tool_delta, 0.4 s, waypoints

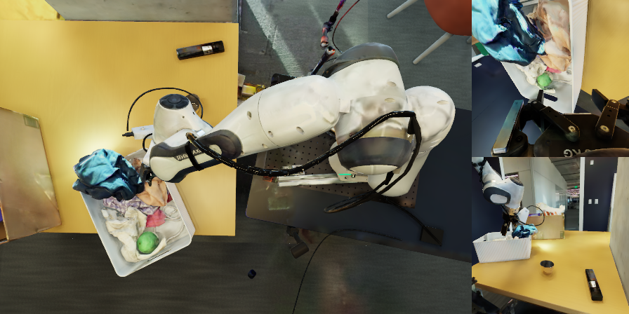R -245 892 -17, -28 78 -56, 85 48 24, 88. Camera 1122, 0 100 7, 100 0 0

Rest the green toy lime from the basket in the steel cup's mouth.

R409429605486512451501
